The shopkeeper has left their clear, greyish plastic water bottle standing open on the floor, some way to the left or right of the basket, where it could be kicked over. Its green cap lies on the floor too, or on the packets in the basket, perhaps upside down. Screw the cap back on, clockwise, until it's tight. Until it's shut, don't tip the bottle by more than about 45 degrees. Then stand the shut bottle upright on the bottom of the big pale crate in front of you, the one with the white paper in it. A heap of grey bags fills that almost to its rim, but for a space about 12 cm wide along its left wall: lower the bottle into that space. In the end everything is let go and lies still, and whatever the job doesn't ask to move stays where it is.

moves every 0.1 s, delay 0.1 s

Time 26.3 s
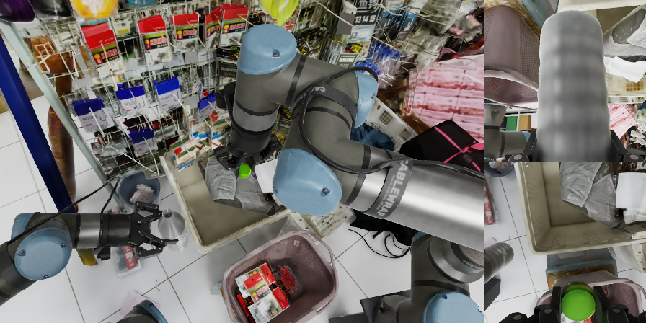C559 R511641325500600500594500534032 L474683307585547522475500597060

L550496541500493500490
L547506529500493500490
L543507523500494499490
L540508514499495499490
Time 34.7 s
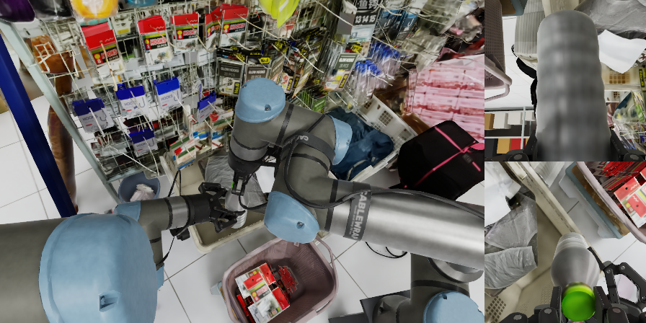C559 R511663326499600500485500401032 L513687326580547537458500591060

R500500500500505500490
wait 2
R500499500
hold
R500498500
R500498500
R500497500
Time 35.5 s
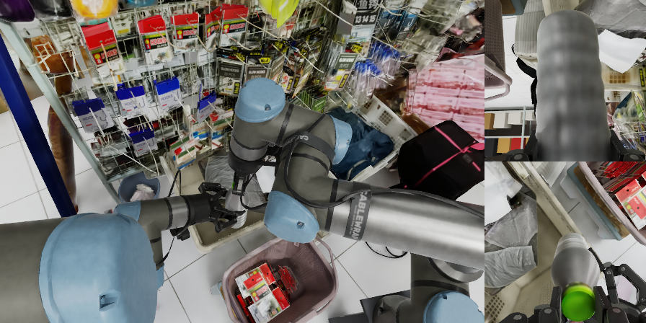C559 R511662326500600500484500401032 L513687326580547537458500591060

R499497500
R500500500
hold
hold
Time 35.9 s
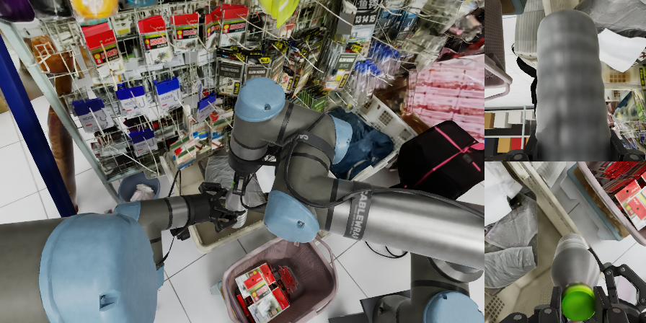C559 R511662326500600500484500401032 L513687326580547537458500591060

hold
hold
L500500500500500500529
L500500500500500500529
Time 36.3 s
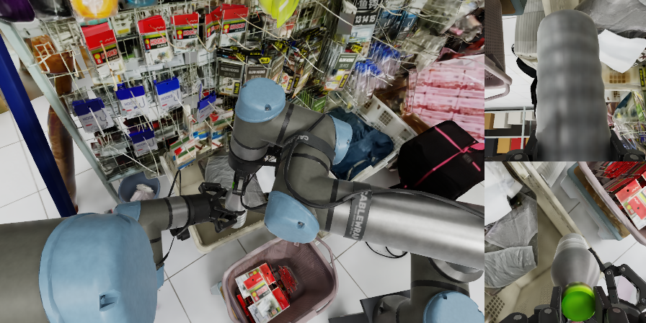C559 R511662326500600500484500401032 L513687326580547537458500591060

L500500500500500500529
L500500500500500500520
L500500500500500500508
hold
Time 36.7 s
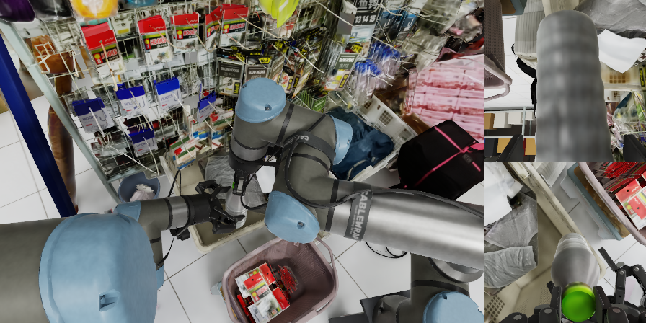C559 R511662326500600500484500401032 L513687326580547537458500591088

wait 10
L489498495
L479496491
L461490482500500501500
L454487479499500503500
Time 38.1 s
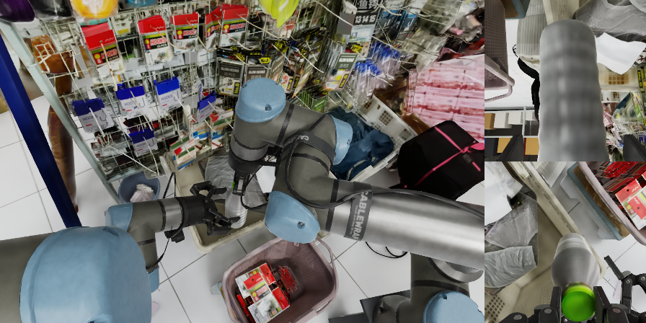C559 R511662326500600500484500401032 L508687324580547537458501591088

L464489483
R493501506 L466489486498500507500
R493501506 L474491486497501507500
R487503511 L457482480497502512500
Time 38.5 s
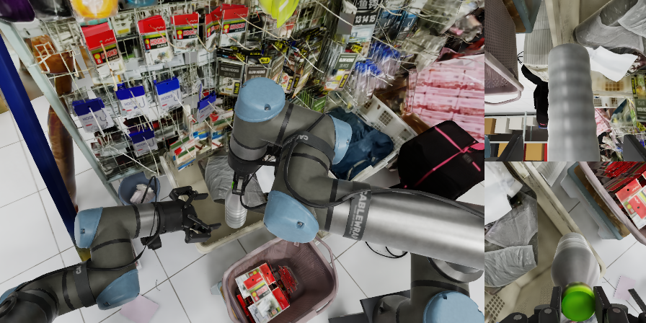C559 R510662326499600500484500401032 L495683318577552536458501591088

R493502506 L470488484497501508500
R480505517 L456481478495502515500
R472506524 L451479473492502520500
R460518534 L434469466491504526500
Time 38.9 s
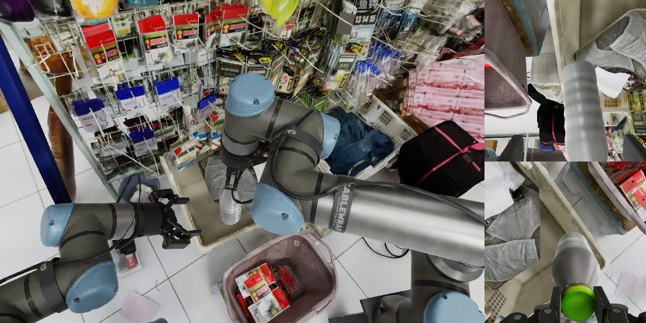C559 R505663330499600500484500401032 L481677310569565530460500592088

R460528534 L435471465490503526500
R472547524 L441473469491503523500
R485556514 L448476473492502521500
R498566503 L460481479494502516500
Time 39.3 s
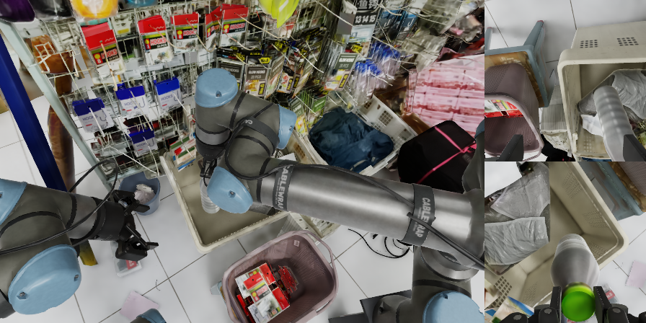C559 R492674340499600500484500401032 L459667298547586519463500593088

R499566502 L466484483495502513500
R501567500 L479490489496501508500
R501567500 L485493493498501506500
R502567500 L494497497
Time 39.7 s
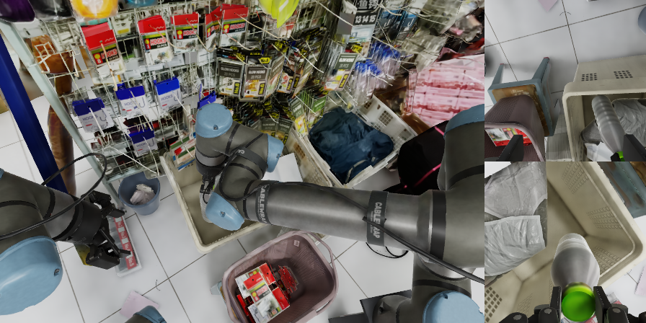C559 R491697341499600500484500401032 L448662292534593512465500594088

R502567500 L497498499
R502567500
R501567500
R501566500
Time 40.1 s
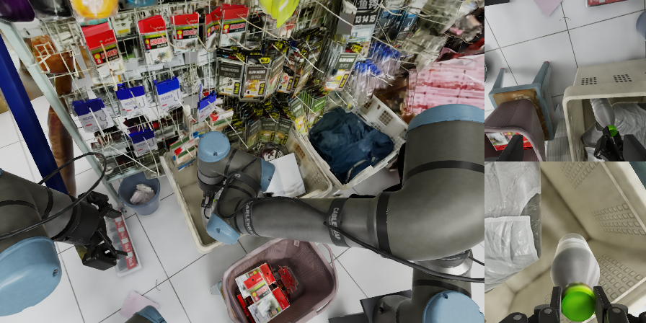C559 R491721341499600500484500401032 L447662292532594512466500594088

R502566500
R502560500
R502553500
R501540500
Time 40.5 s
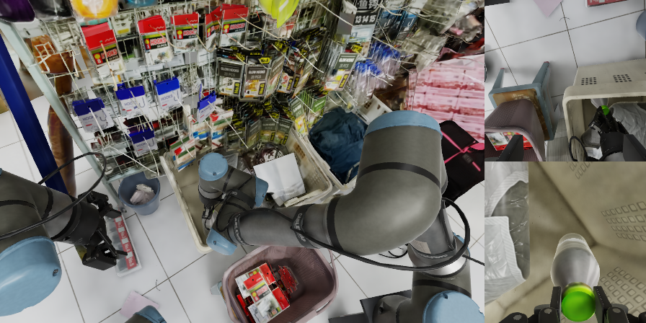C559 R491743341499600500484500401032 L447661292532594512466500594088

R501534500
R501522500
R501516500
R501507501
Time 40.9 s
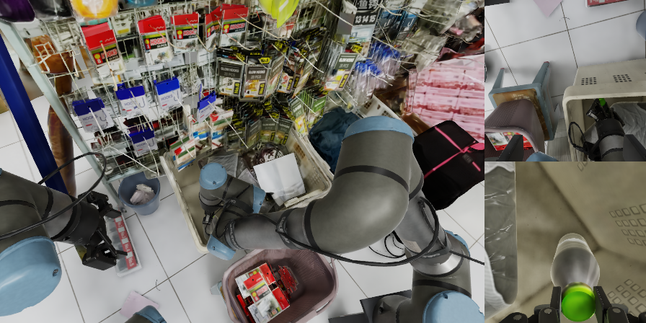C559 R492754341499600500484500401032 L447661292532594512466500594088

R501505501
hold
hold
R501502500
R500503500
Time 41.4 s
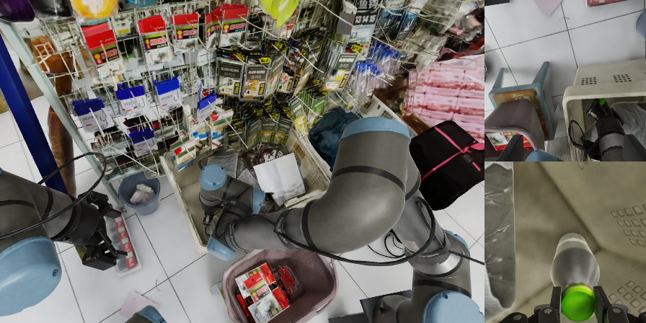C559 R492755341499600500484500401032 L447661292532594512466500594088

R500503500
R500504500
R500503500
R500503500
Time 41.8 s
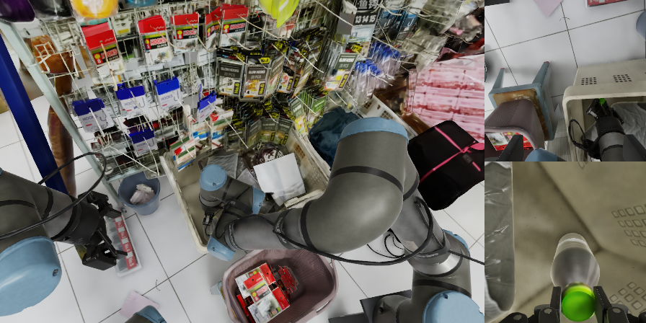C559 R492756341500600500484500401032 L447661292532594512466500594088

hold
R500502500
R500503500
R500503500
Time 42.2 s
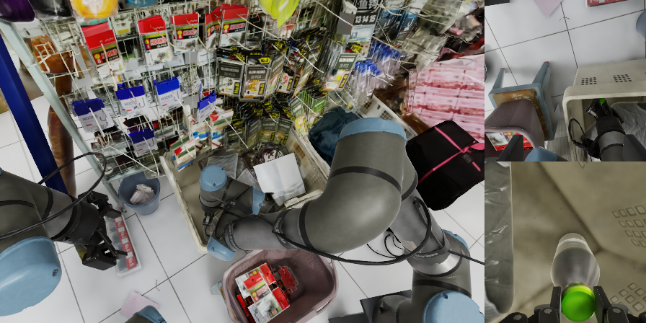C559 R492757341500600500484500401032 L447661292532594512466500594088

R500503500
R500503500
R500503500
R500500500
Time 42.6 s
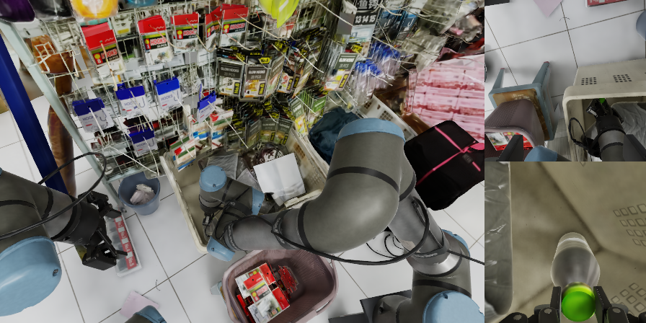C559 R491757341499600500484500401032 L447661292532594512466500594088

R500500500
R501499500
R501498500
R501498499
